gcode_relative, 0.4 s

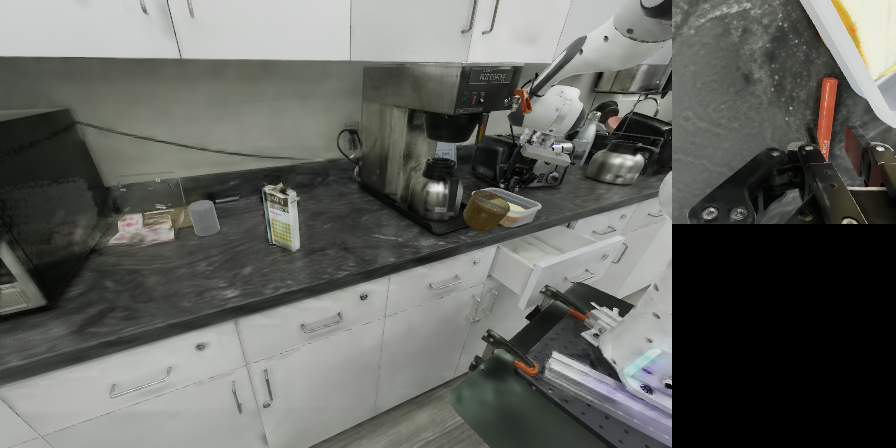R 367 485 247, -16 14 -98, -71 67 21, 27. Camera -636 45 619, 47 74 -48, 84 -54 -1

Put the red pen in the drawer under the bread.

G91 G1 X0.0 Y-0.3 Z-12.3 A0.1 B0.0 C0.0 S27.1
